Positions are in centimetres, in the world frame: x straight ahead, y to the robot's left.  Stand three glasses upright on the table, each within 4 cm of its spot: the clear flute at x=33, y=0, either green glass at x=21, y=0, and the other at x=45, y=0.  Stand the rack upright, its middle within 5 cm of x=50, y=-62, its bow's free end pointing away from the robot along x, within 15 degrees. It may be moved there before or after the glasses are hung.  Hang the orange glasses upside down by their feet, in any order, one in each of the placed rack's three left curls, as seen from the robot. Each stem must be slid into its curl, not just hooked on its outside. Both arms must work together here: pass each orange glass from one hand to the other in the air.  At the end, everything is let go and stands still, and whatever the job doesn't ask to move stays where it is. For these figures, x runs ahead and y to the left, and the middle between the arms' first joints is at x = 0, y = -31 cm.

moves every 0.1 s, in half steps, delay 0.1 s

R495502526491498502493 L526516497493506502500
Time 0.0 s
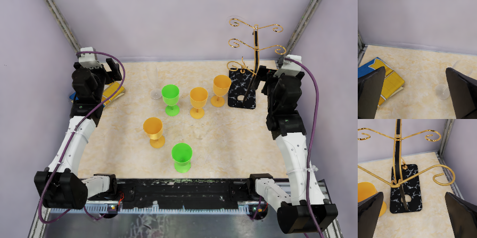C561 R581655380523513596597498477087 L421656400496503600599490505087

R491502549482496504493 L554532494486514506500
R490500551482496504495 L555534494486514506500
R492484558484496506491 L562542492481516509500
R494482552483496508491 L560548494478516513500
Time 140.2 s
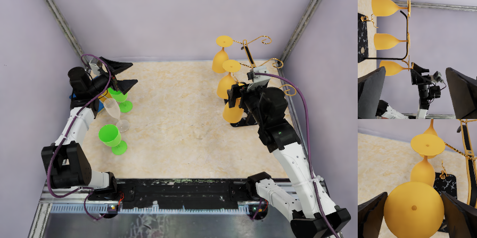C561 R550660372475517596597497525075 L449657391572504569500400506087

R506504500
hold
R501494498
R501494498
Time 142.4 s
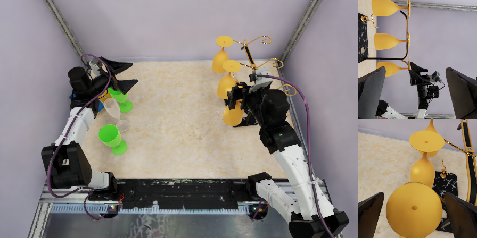C561 R551660371474516595596498526086 L449657391572504569500400506087

R514442450
R514454448
R513472452
R509480459
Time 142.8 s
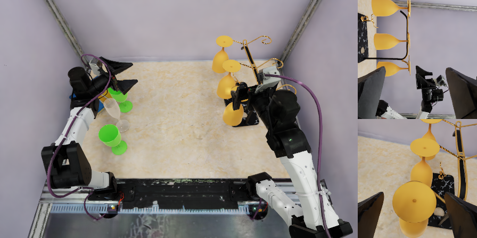C561 R552652365474514596597498526086 L449657391572504569500400506087

R508486469
R507486473
R505484474
R507480475
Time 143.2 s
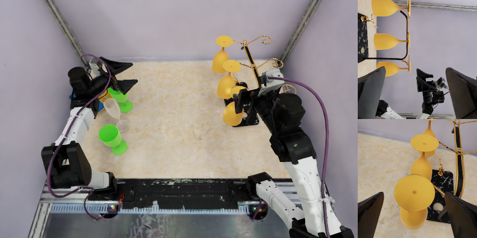C561 R553652361474516595596498526086 L449657391572504569500400506087

R507478473
R505476472
R506480477
R505482483
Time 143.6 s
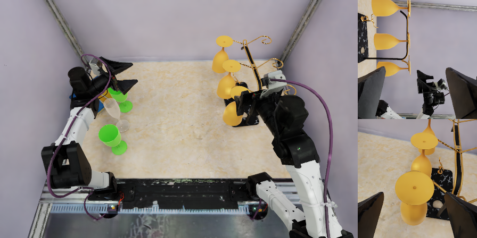C561 R554650359474516595596498526086 L449657391572504569500400506087

R503486488
R503486490
R502486492
R502486492
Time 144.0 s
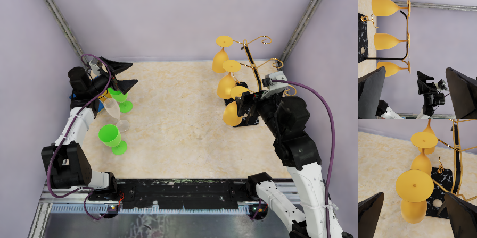C561 R554650358474516595596498526086 L449657391572504569500400506087

R501492496
R501498496
R499500498
hold
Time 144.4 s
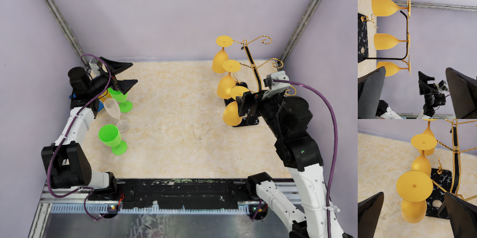C561 R555649357474516595596498526086 L449657391572504569500400506087

hold
hold
hold
hold
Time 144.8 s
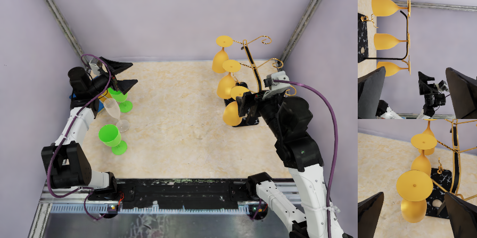C561 R555649357474516595596498526086 L449657391572504569500400506087

hold
hold
hold
hold
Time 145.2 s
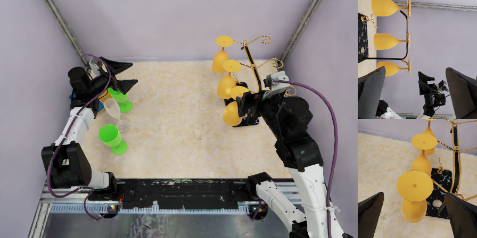C561 R555649357474516595596498526086 L449657391572504569500400506087

hold
hold
hold
hold
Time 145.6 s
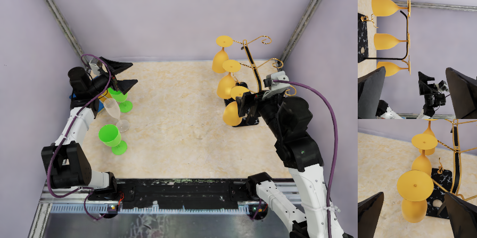C561 R554648357474516595596498527086 L449657391572504569500400506087

done
